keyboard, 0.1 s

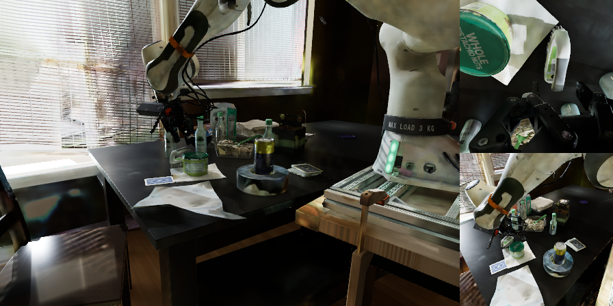R -172 214 1029, 20 94 27, -81 0 59, 55. Camera 309, 0 24 97, 100 0 0

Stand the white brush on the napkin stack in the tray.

-
